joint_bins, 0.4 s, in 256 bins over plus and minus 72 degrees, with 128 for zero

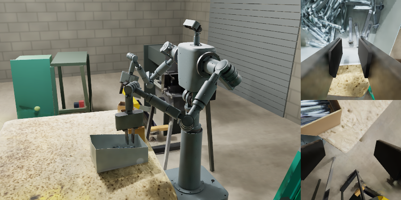R joints 123 -56 -89 -118 42 130 -19, 396 -428 146, 28 -1 -96, 58 -80 18, 88. L joints -134 -75 131 -90 -41 113 41, 573 329 130, 0 0 -100, -100 -9 0, 27. Camera 938 1679 887, -32 -88 -34, -94 34 0

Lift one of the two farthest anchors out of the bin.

128 128 128 128 128 128 128 254 137 129 131 134 134 115 132 74
